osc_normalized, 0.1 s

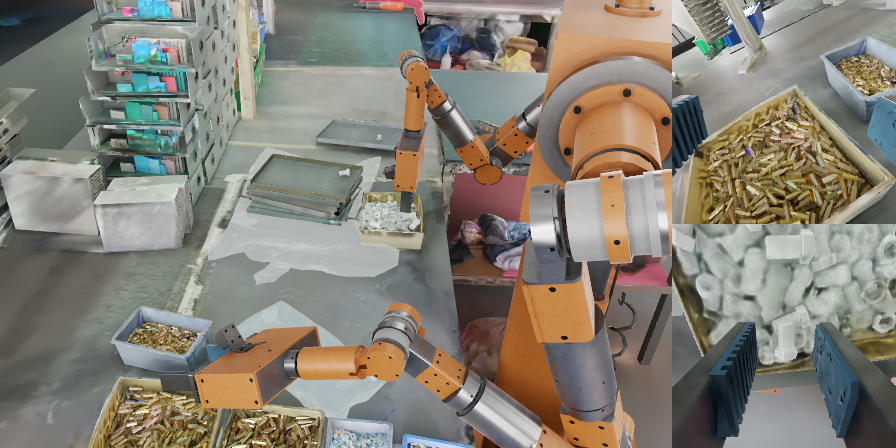R 326 -233 80, 1 0 -100, 13 -99 0, 29. L 464 394 144, 93 1 -36, -11 -94 -32, 88. Camera 75 867 760, 30 -78 -55, -94 -35 0

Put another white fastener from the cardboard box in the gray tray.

[0.000, -0.003, -0.014, 0.000, 0.000, 0.000, 0.56, 0.000, 0.000, 0.000, 0.000, 0.000, 0.000, -1.00]
